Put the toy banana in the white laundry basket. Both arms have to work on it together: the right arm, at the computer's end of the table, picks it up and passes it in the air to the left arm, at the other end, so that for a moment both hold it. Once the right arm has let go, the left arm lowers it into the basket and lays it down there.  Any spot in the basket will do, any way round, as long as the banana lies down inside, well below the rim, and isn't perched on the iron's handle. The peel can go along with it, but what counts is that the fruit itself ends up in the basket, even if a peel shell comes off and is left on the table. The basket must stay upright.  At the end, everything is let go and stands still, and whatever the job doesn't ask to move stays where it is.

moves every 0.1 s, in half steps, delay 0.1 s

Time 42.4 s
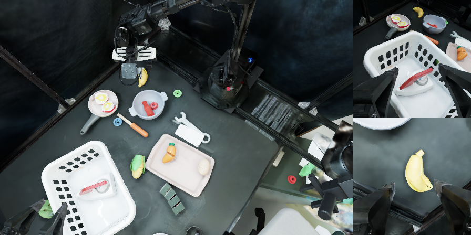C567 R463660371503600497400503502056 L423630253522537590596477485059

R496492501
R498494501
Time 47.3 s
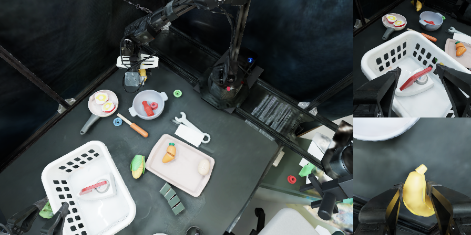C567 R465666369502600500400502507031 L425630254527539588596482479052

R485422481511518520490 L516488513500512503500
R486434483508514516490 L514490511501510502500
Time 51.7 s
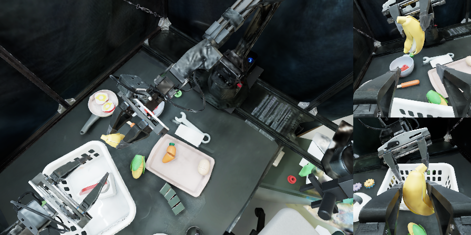C567 R461609282430517430432515572031 L453617273564506577574522437051

R494496489480494501490 L507484496510500497500
R494496489476490502490 L505488496512498498500
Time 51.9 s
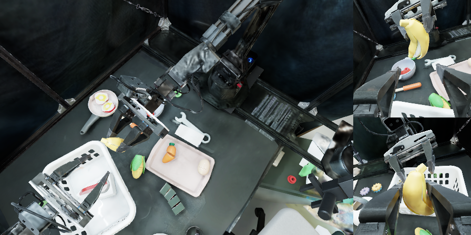C567 R461608280432513428430519569031 L453617274563504577574524438051

R494496487467486501490 L505490496512498498500
R493496495476490502490 L503490495507498496500
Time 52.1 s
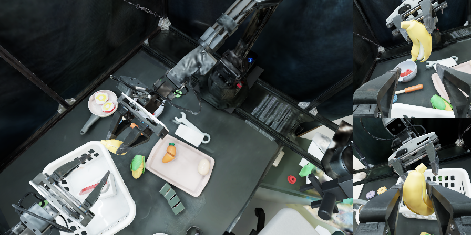C567 R461608279435506424427526564031 L453616274563502578575526439051

R494496502487496503490 L502492496
R497498503 L502492493
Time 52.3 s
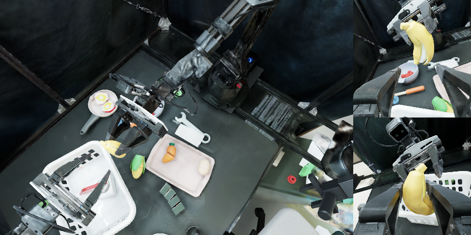C567 R461608278437502423426528561031 L453616274562501578575526440051

R495500504 L501494492
R494498502 L501494492
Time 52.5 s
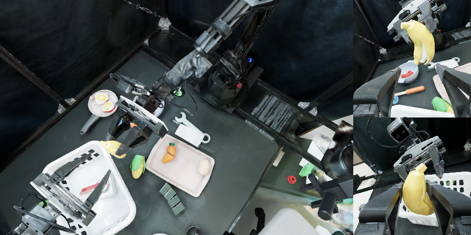C567 R461608278437501422426528561031 L453616274562501578575526440051

R494500505 L501494492
R494498505 L502494493
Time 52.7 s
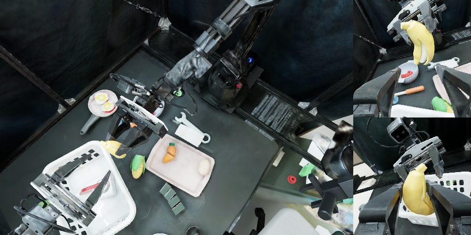C567 R461608278437501422426528561031 L454616274562501578575526440051

R495498504 L500492497
hold
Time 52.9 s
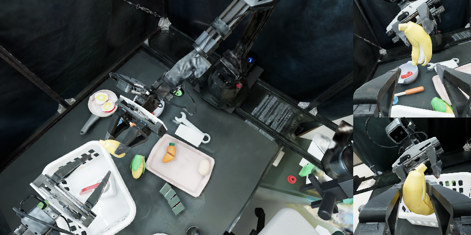C567 R461608279436501423426528561031 L454616273563500578575526440051

hold
hold
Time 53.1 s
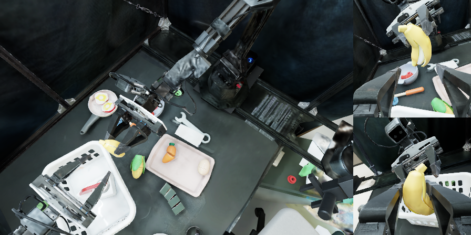C567 R461608279436501423426528561031 L454615273563500578575526440051

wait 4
L512506506500500503500
L524510514501500504500
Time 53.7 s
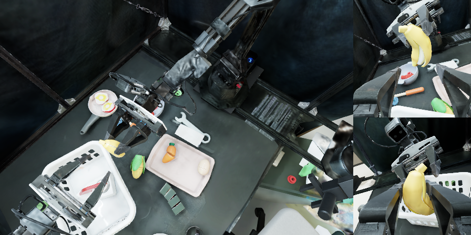C567 R461608279437501423426528561031 L454616273562500578575527440051

L535508523
L534502532500500503500
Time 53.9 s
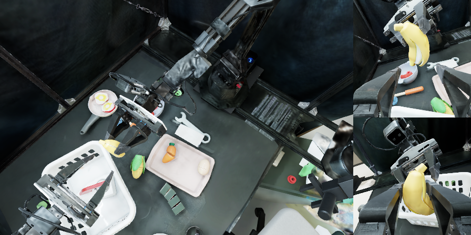C567 R461608279437501423426528561031 L457617275563501578575528440051

L528498531
L517496525
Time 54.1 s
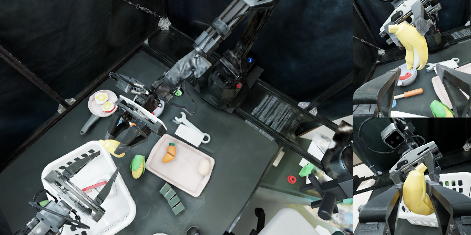C567 R461608279437501423426528561031 L459618277563502578574528439051

L515494521
L515494519
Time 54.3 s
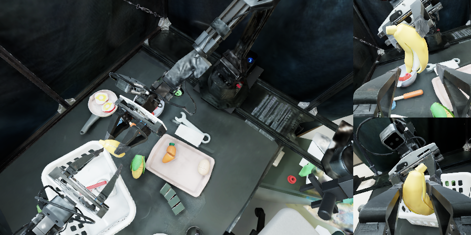C567 R461608279437501423426528561031 L460618278562502578574528440051

L515494519
L515494519
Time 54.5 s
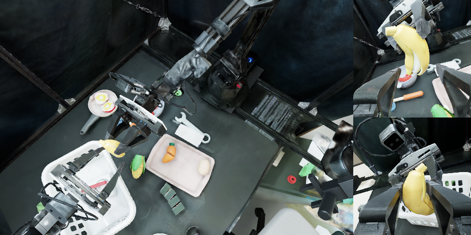C567 R461608279437501423426528561031 L461618279562502578575528440051

L510494515
L510494515
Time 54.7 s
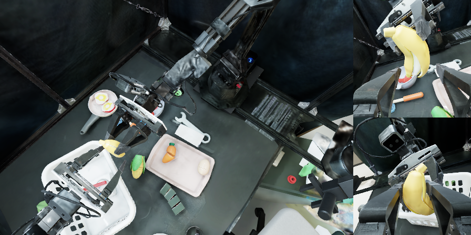C567 R461608279437501423426528561031 L462618281562503578575528440051

L513492515
L511494514
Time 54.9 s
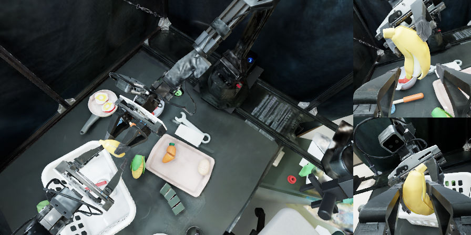C567 R461608279437501423426528561031 L463618282562503578575528440051

L506494511
L504492507
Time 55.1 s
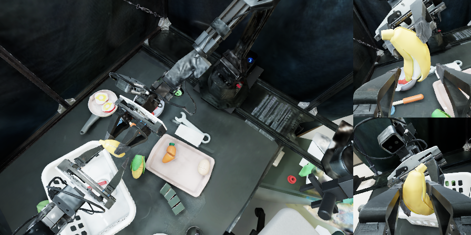C567 R461608279437501423426528561031 L463618282562503578575528440051

L502492506
L502492506
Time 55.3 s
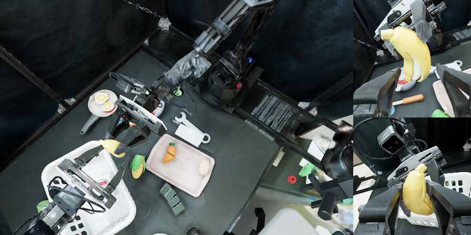C567 R461608279437501423426528561031 L464618282562503578575528440051

L502492506
L501496504
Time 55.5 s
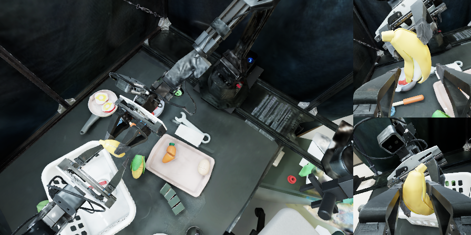C567 R461608279437501423426528561031 L464618283562502578575528440051

L501496502
hold
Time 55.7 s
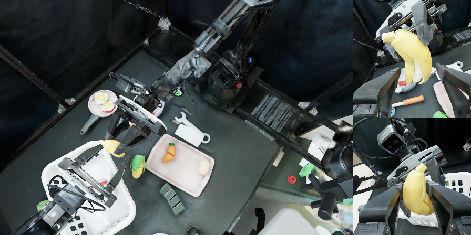C567 R461608279437501423426528561031 L464618283562502578575528440051

hold
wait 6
L500498500501500502471
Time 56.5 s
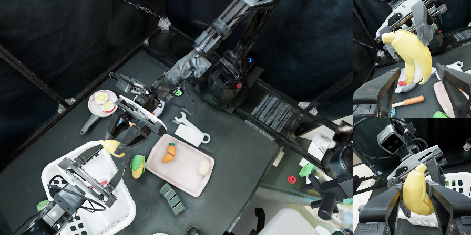C567 R461608279437501423426528561031 L464618283562502578575528440051

L498498501501500502471
L500498500501500502484
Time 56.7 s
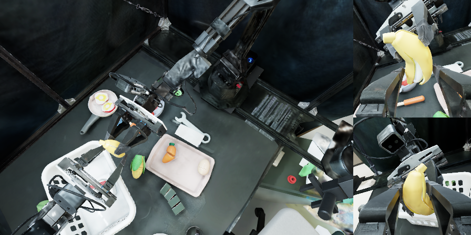C567 R461608279437501423426529561031 L464618283562502578575529440038

L500498500500500500487
L502500499500500500488
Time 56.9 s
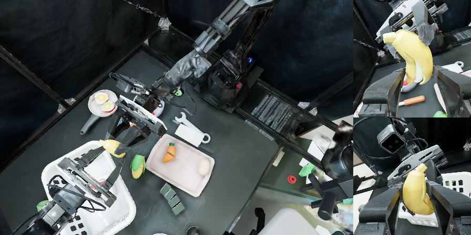C567 R461608279437501423426529561031 L464618283562502578575529440035

L502498499501502502488
hold
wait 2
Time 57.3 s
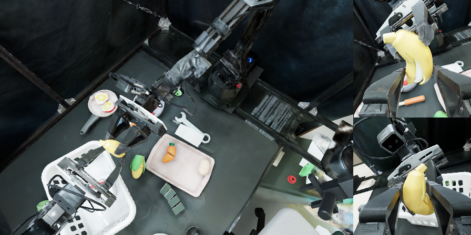C567 R461608279437501423426528561031 L464618283562502578574529440035

hold
R500500500500502500517
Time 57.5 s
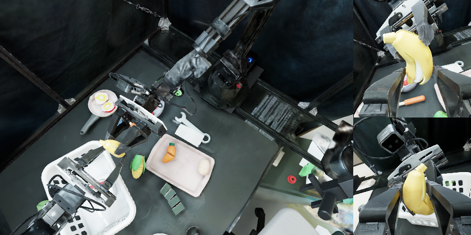C567 R461608279437501423426528561031 L464618283562502578574529440035

R500500500500502500517
R502500499502500499511
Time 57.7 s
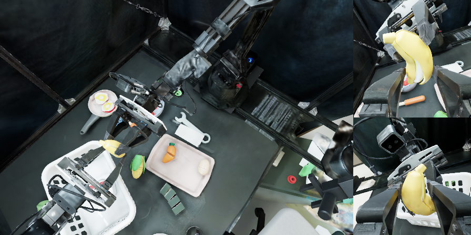C567 R460608279436501423427529561040 L464617283563502578574530439035

R503502497
R505500496
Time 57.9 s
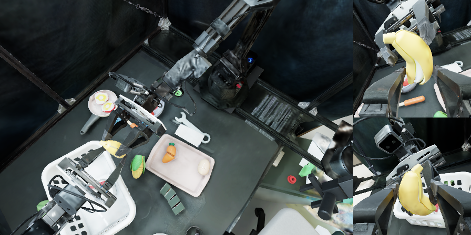C567 R460608279436502423427528562046 L464617283563502578574530439035

hold
R507498505500500500514 L495500497
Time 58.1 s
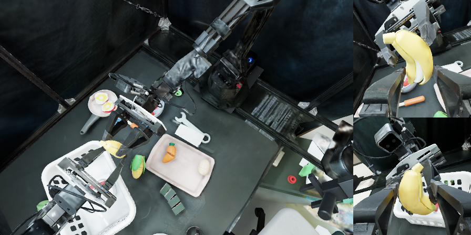C567 R460608279436502423427528562046 L464617283563502578574530439035

R512496511498500501514 L491502492
R522500524500500500508 L485504484489496499490
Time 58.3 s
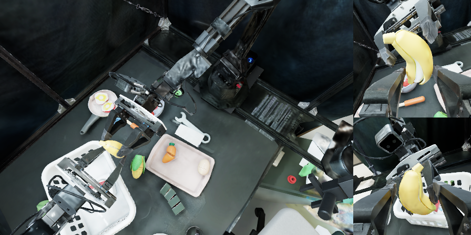C567 R461606279436500423426528562059 L464616283563501578574530439035

R529508533 L478512476477492501490
R538510546 L475518466463490502490
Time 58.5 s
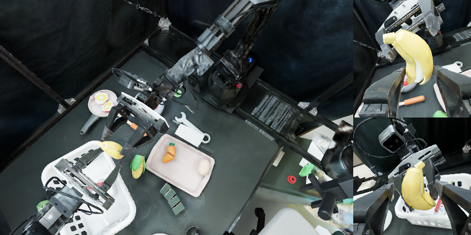C567 R463606282436500423426528561059 L462616281561505579575527440035

R545510551 L474520462456488503490
R547510555 L475522456453486505490
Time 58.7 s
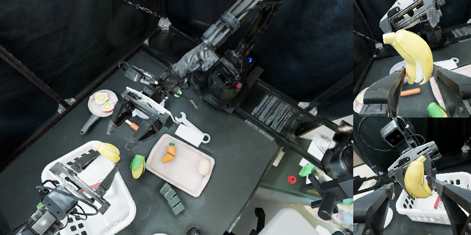C567 R467605286436499423426528561059 L460616278559515579577518439035

R550512555 L472524456453484505490
R545512549 L475522456454484504490
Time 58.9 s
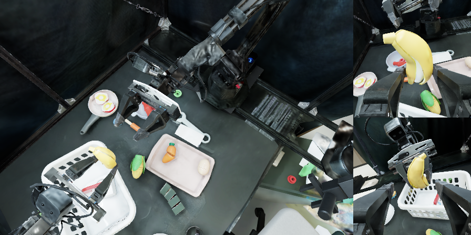C567 R470604289436499423426528561059 L458618275556524579579513440035

R539512545 L474516459456482503490
R532516536505500496500 L473516460456480503490
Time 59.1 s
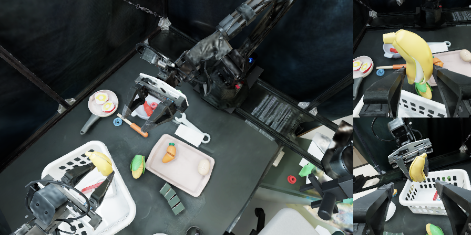C567 R475602294436498423426528561059 L456620271551538577583503444035

R528516531505500496500 L476516461456480503490
R521518522505500496500 L476518461457480501490
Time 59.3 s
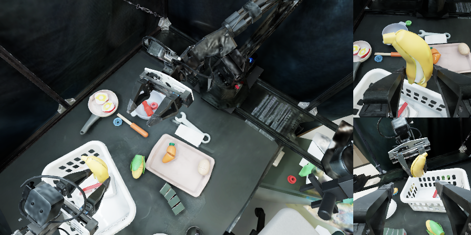C567 R477601297437498423425528560059 L453621267546549575586496450035

R515520516503500495500 L476518461457478501490
R507524512505502493500 L476520461458476503490
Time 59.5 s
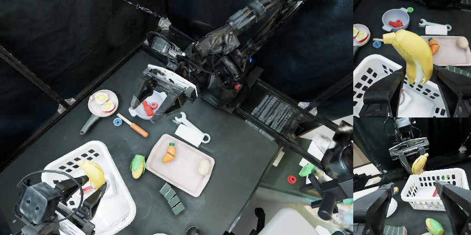C567 R479600298437498422425527560059 L451622263541558570589489457035

R501524507505502493500 L477520459460476504490
R500526503503502495500 L476520461459476507490
